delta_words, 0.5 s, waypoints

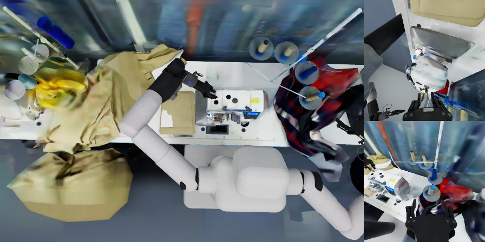R 684 978 163, -29 58 76, 94 2 34, 70. L 154 1142 312, 76 61 -24, -3 40 92, 29. Camera 1416, 0 99 15, 100 0 0

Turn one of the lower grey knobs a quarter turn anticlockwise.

R right 0 tipaway 0 L left 22 up 9 away 4 tipnear 1 ccw 5 tipleft 1 open 10
